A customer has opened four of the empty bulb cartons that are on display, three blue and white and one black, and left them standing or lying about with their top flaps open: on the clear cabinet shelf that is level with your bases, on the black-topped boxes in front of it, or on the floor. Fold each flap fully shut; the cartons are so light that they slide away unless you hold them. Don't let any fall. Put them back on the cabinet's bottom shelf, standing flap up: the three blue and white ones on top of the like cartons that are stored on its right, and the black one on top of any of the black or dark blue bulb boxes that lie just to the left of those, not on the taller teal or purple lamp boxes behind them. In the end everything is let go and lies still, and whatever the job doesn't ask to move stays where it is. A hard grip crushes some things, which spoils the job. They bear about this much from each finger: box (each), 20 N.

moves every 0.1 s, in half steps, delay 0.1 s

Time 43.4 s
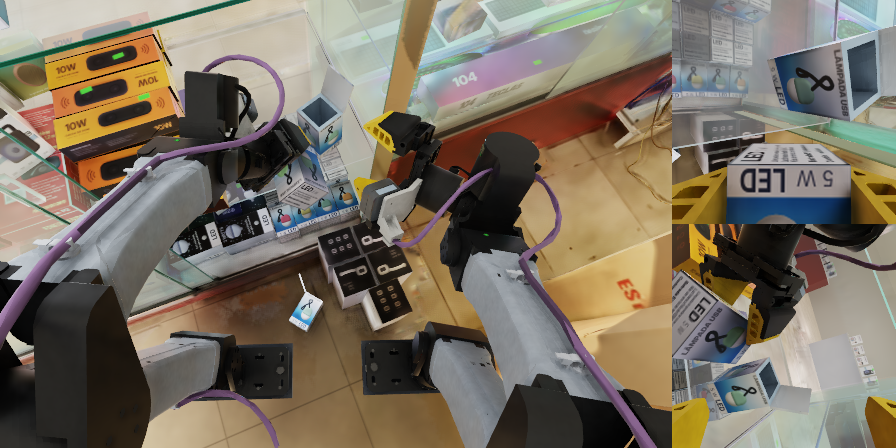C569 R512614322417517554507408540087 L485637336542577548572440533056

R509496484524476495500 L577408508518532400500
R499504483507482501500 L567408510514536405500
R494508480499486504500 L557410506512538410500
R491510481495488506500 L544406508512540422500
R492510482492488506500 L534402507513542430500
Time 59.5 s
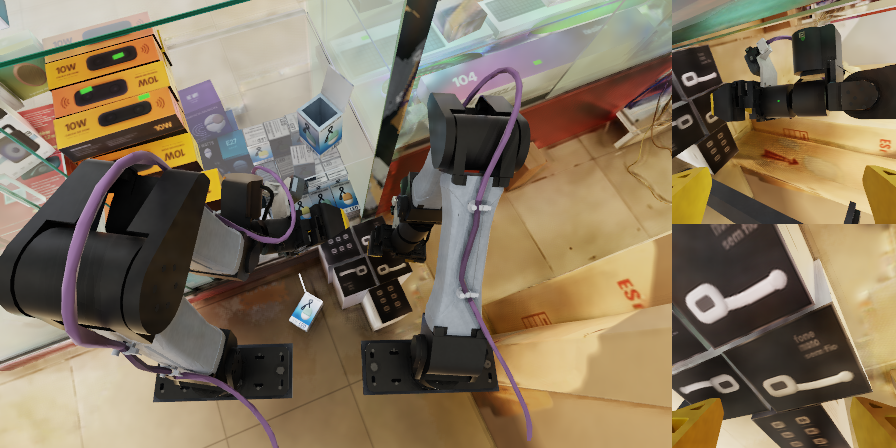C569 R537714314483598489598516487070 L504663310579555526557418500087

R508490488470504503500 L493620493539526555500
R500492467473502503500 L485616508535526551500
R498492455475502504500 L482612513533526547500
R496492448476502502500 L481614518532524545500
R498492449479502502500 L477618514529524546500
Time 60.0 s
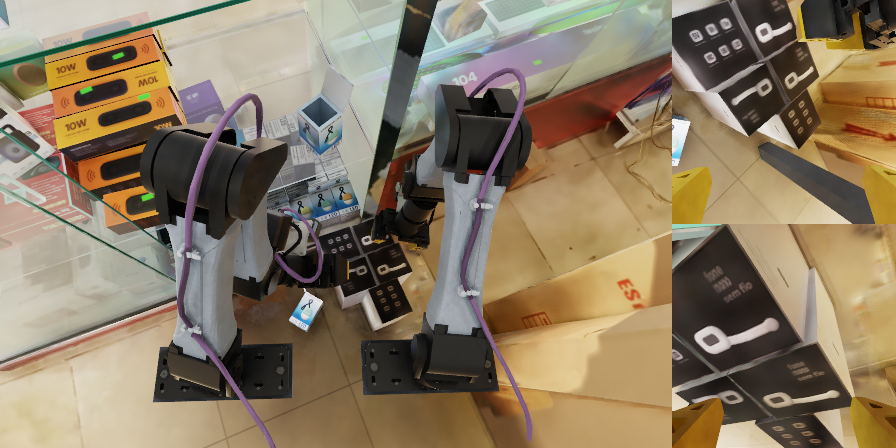C569 R539714320482597484598515484070 L501689299562577516579440486087

R494492454482500505500 L472622507526524546500
R490492455482500508500 L468624508526522546500
R490492458483502506500 L463628502526522546500
R491494462483500506500 L457630496526522546500
R491494462486502506500 L451630485523522546500
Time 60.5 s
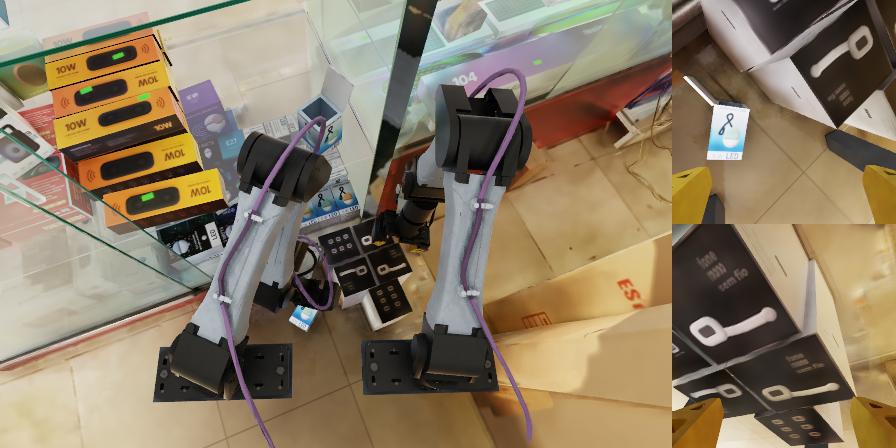C569 R539714319482597482598515484070 L493720293537592513590468470087

R491494465486502506500 L448630482523522546500
R493492466486502506500 L450624478522522542500
R492494468486502506500 L448622471521522539500
R492494471489500506500 L455594469514518529500
R493496478492500503500 L463568472505514521500
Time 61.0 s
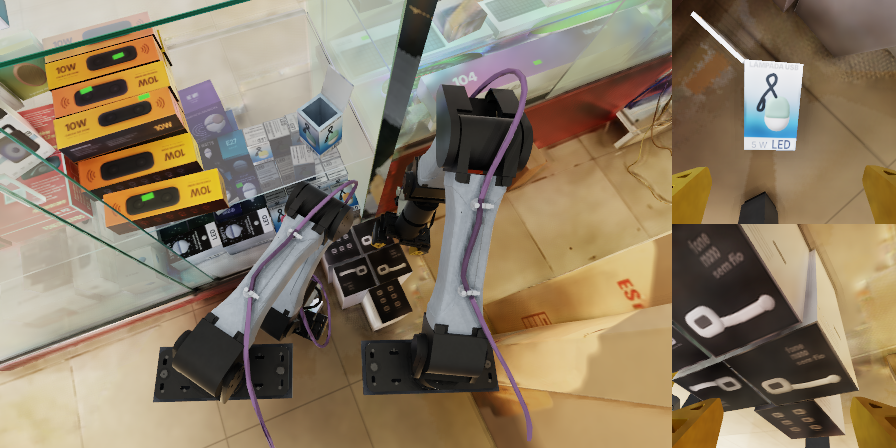C569 R538713317481596478597516483070 L482748282514598513590493456087

R496498483 L481532494505508513500
R498498487 L496514510507506507500
R498500490 L499504510506506505500
R498500496 L496504507503504506500
L496504507504504504500
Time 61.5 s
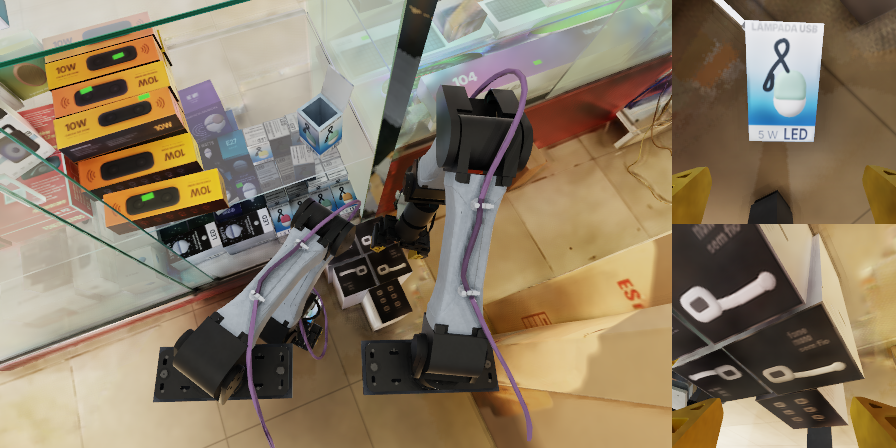C569 R538713314479595475597516482070 L479754279509599514589498454087

L496504507504504504500
L497504506503504506500
L497502503
hold
hold
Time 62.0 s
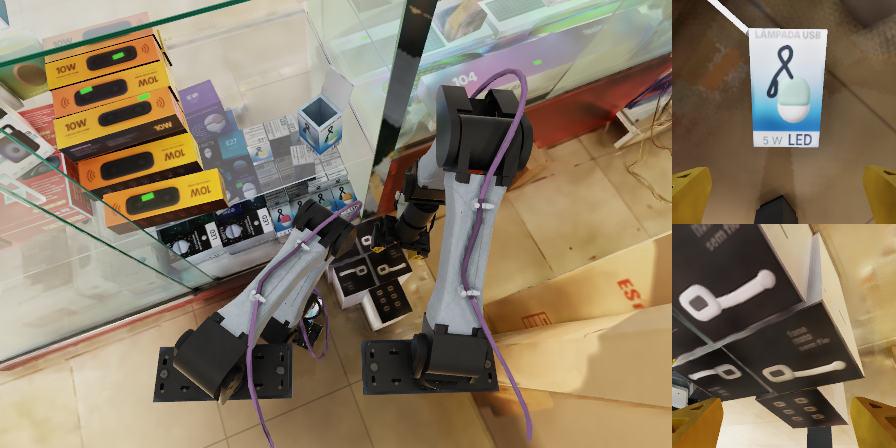C569 R538713314479595475597516482070 L479754280508598516588500452087

hold
hold
hold
L495514490493502505500
L488526481489502509500
L489538485489504509500
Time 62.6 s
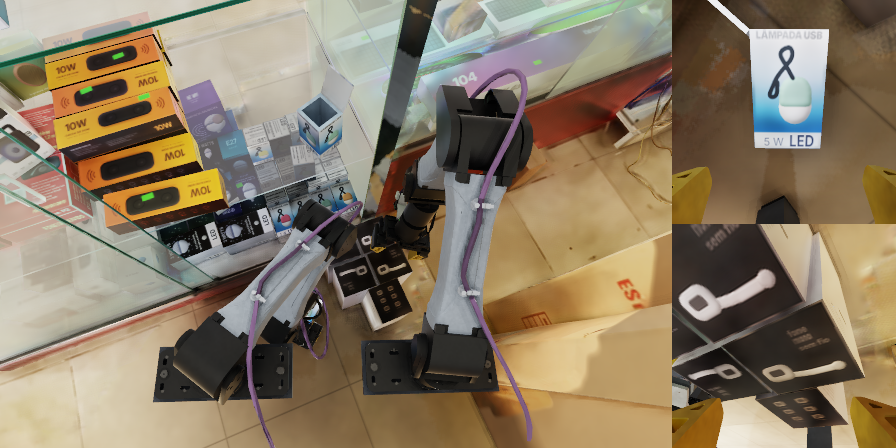C569 R538713314479595475597516482070 L479755280507598516587501451087

L488542484488504510500
L490544488490502507500
L491544492492500506500
L491544492493500505500
L490544491493498505500
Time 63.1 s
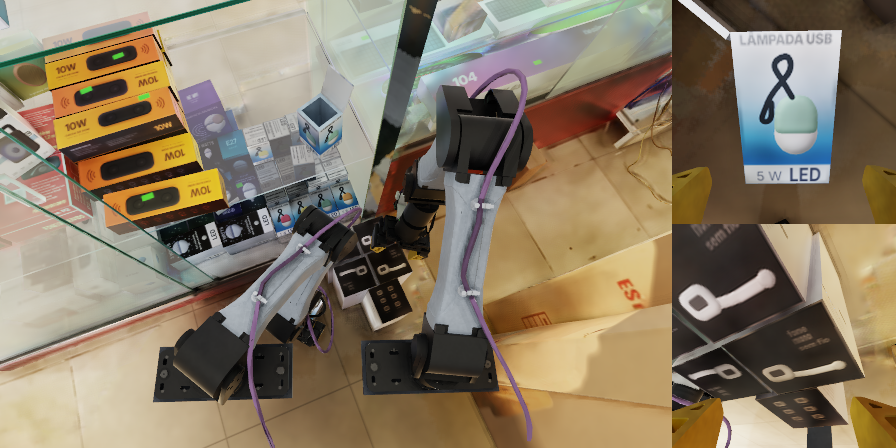C569 R538713314479595475597516482070 L480763282506599514586502450087

L491540489494498503495
L493536490494498503495
L497526497497498500495
L502518504501500499495
L500508503501500499495
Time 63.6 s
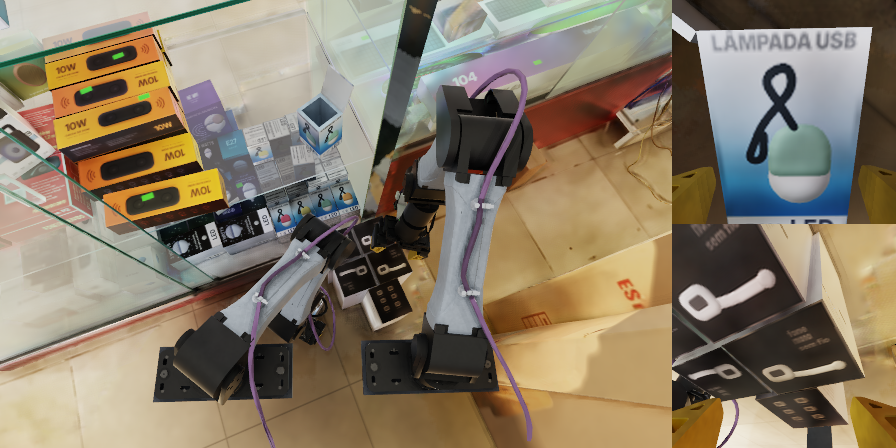C569 R538713314479595475597516482070 L481771283506599514586502449081

L497504497500500500495
L496502496499498499495
L496502496499498499495
L496502496499498499495
L497502494499498499495
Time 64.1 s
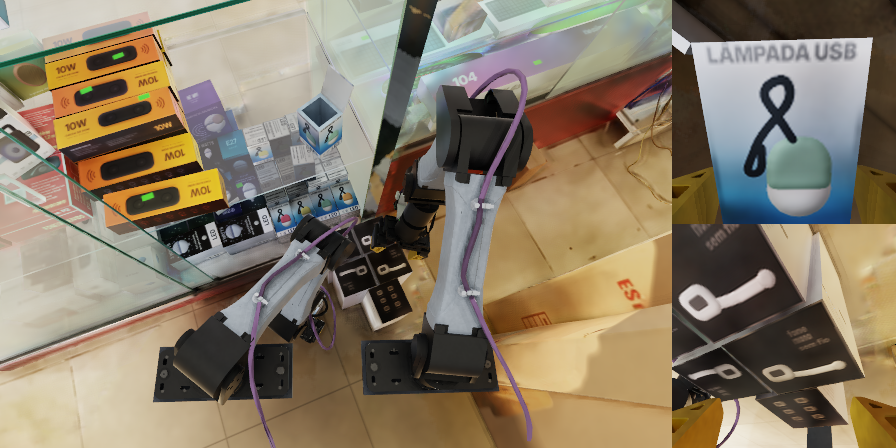C569 R538713314479595475597516482070 L482771283506599515586502449073

L497502497499498499495
L499500499500498500495
L501500501500498500495
L503500500500500500495
L503500500500500500495
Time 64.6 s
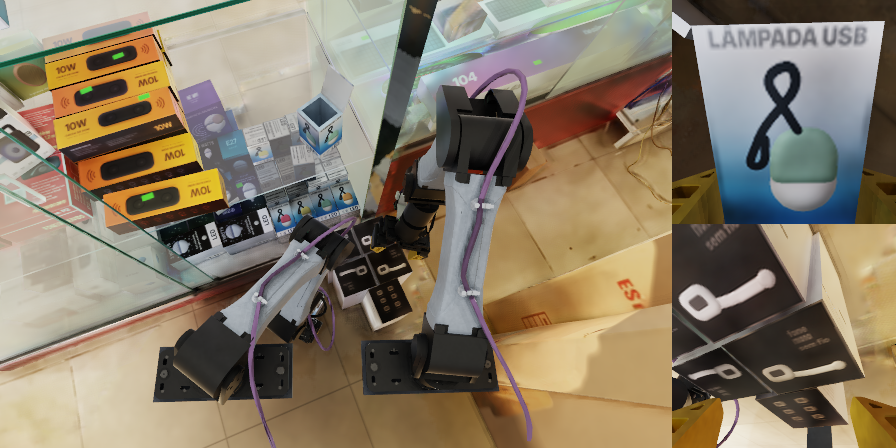C569 R538713314479595475597516482070 L481772283506599514586502449064

L503500500500500500495
L501500501500498500495
L501500501500500500495
L501500501501500499495
L500500500500500500495
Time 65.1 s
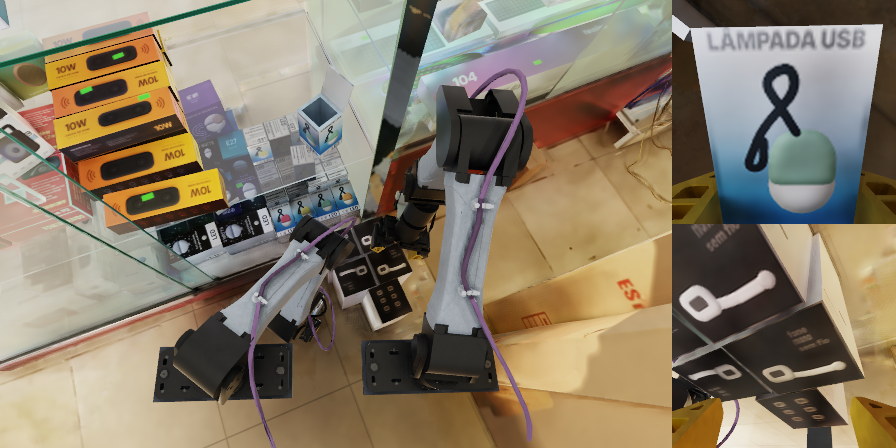C569 R538713314479595475597516482070 L481772283506599514586502449055

L500500500500500500495
L500500500500500500495
R483482468475506515500 L514474508503502494507
R465466438452512529500 L529448519504504487500
R459456430436514537509 L529420510499512486500
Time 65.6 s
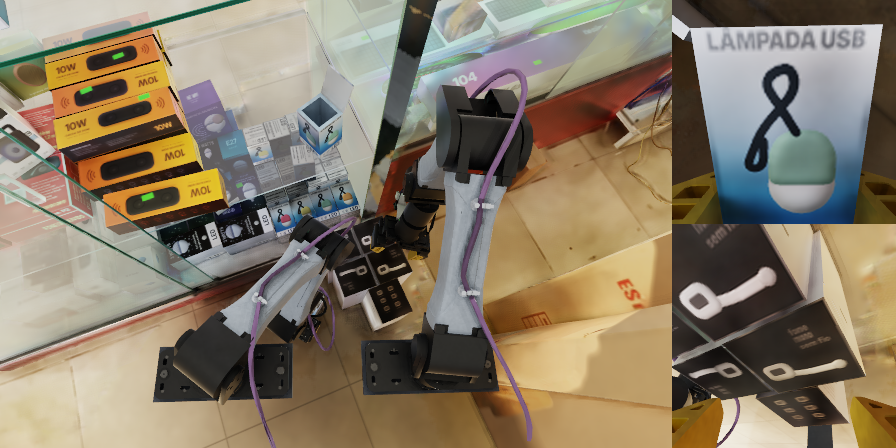C569 R537712313478594473597518481070 L480771282505599513586502449055

R459454427429516538509 L536404517499520483500
R463454422433512534510 L539380511491536478500
R465452417438508529506 L531362496482548475500
R472460415450504522505 L521342484479554470500
R480468422462504514500 L513336474477558466500
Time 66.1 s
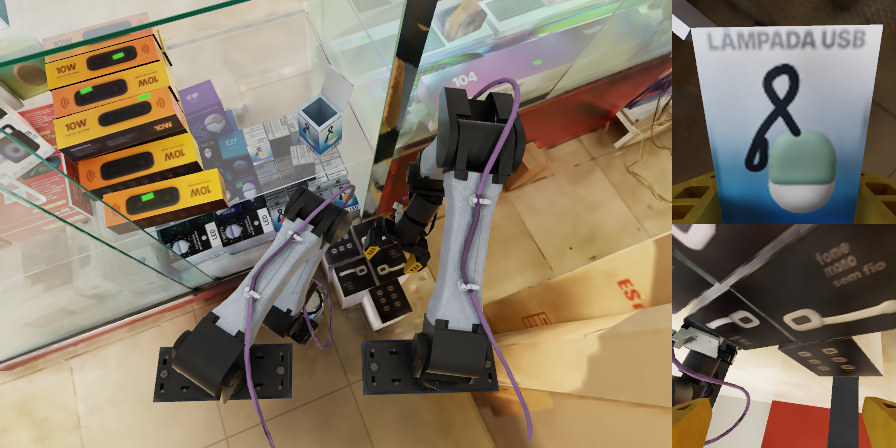C569 R533708305462577449592525469084 L481750280511599504579494439055

R486474444474502511500 L507336460480554463500
R488478457478502509500 L505338450480552460500
R490480466482502508500 L522348452487548455500
R490480469483504509500 L539356457494544451500
R496484478486502506500 L575382477503544446500
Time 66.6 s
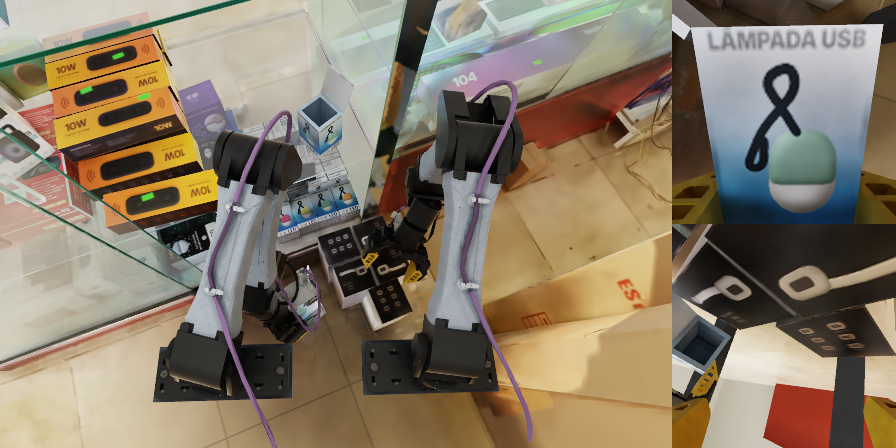C569 R532707301460573444591524467086 L481719277528596493560477423055

R502488486487498502500 L603402489508544444500
R501488487487498502500 L635442507510546444500
R501490487490498502500 L655466518512544446500
R502490489490498502500 L627490516510536460500
R501490487490498502500 L592498512507526474500
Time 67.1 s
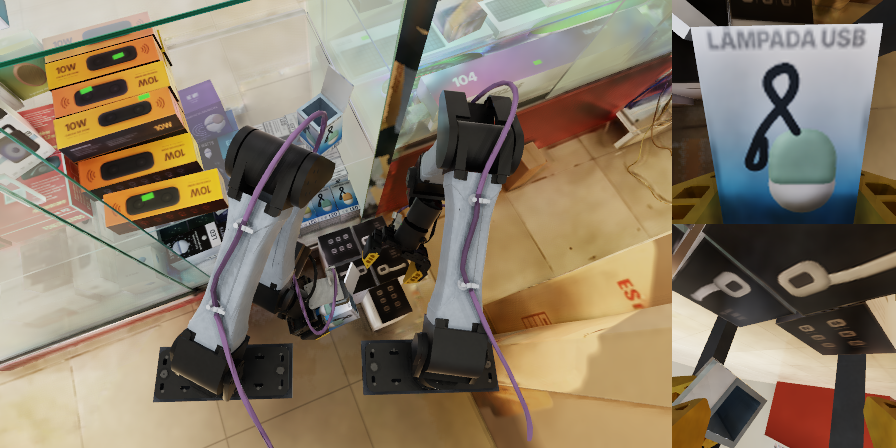C569 R532707300460572443591525466086 L501707279549587488525473407055

R499488486490498502500 L548498501502514483500
R499488486489498500500 L527494497498506487500
R501490487490498502500 L517490494497502489500
R501494493494498500500 L515490495497502489500
R501496496 L515490495497502489500
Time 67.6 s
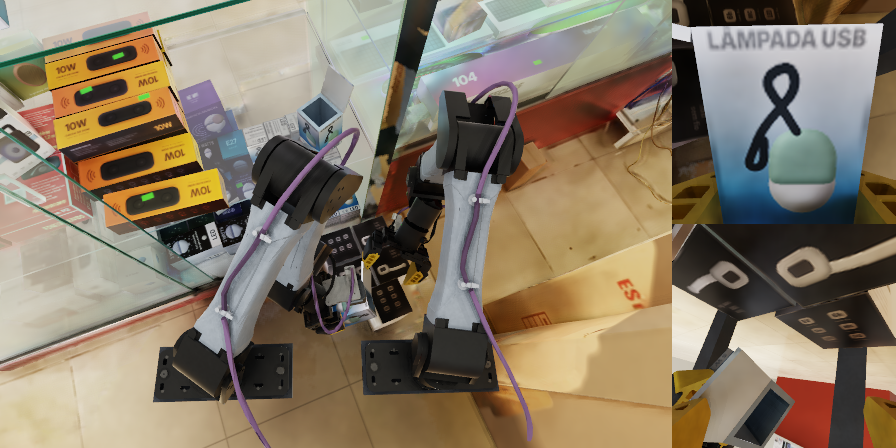C569 R532706299459569441591524466086 L508708280551585487517475405055

L515490495497502489500
L515490495498502490500
L513492495500502492500
L508494497500502494500
L503496497
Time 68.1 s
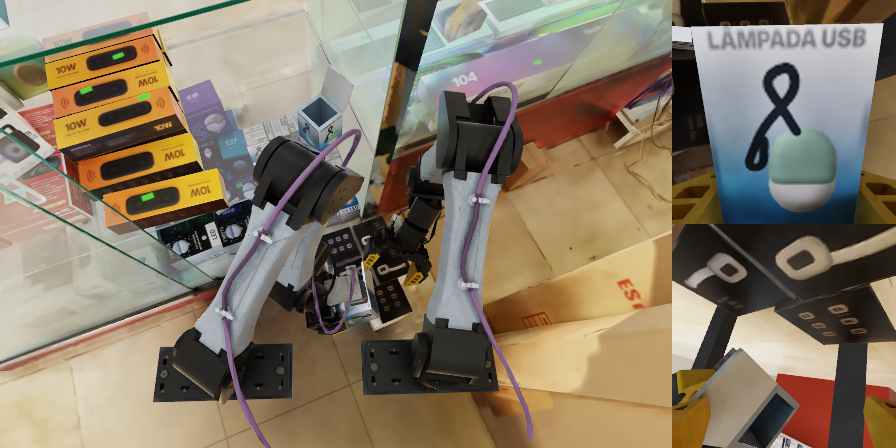C569 R532705299459569440591524466086 L509707280554583486515474405055

hold
hold
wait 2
R509498514499496499500 L469486460500526500500
R518494525497492497500 L440472423500552500500
R532486530493486502500 L437460406499566501500
